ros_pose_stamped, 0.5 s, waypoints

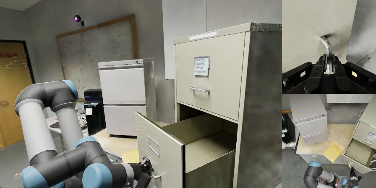R 258 -300 224, 84 -7 -54, -49 30 -82, 11. Camera -190 -596 690, 80 55 -23, 55 -83 -8
pose: {position: {x: 0.2584, y: -0.3004, z: 0.2244}, orientation: {x: -0.505, y: 0.716, z: -0.309, w: 0.370}}
gripper: {position: 0.0114}

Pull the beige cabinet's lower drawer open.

pose: {position: {x: 0.2377, y: -0.2874, z: 0.2255}, orientation: {x: -0.503, y: 0.716, z: -0.312, w: 0.371}}
gripper: {position: 0.0000}
